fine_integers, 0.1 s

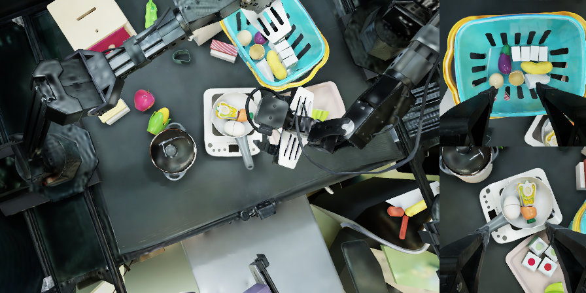R -120 -48 189, 36 48 -80, 79 -61 0, 66. L 92 -140 208, 10 -40 -91, -98 -21 -1, 49. Camera -175 61 859, 7 -1 -100, -36 -93 -1
-11989,-4820,18949,-24506,-12103,-8214,6552,9192,-14018,20817,22089,-17837,4907,4907

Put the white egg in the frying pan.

-12288,-4737,19382,-24430,-12091,-8071,6596,9195,-13959,20742,22091,-17880,4882,4944
